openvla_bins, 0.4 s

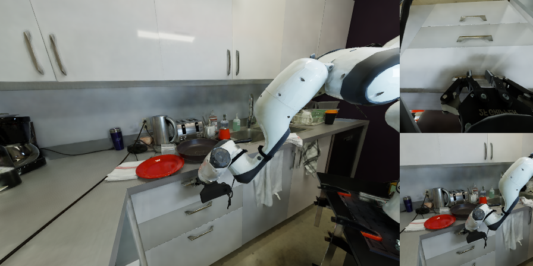R 1 274 678, -20 57 80, -93 14 -33, 45. Camera 351, -7 -97 -25

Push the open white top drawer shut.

130 125 122 129 128 128 130
